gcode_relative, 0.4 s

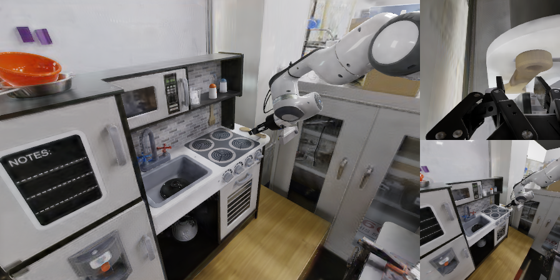R 759 -309 273, 79 2 -62, -3 100 -1, 42. Camera 221 451 732, 66 -58 -48, -67 -74 -4

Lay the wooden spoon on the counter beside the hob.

G91 G1 X-42.5 Y-0.3 Z42.5 A0.0 B0.1 C-0.1 S89.0
